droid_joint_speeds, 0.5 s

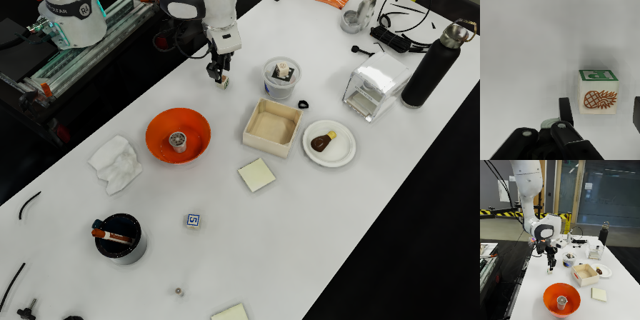R joints 4 22 9 -144 -17 167 21, 431 131 55, 0 0 -100, -16 99 0, 48. Camera 886 -445 903, -26 38 -89, 82 57 1

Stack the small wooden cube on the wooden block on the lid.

[0.10, 0.18, -0.11, 0.05, -0.06, 0.13, 0.05, 0.46]
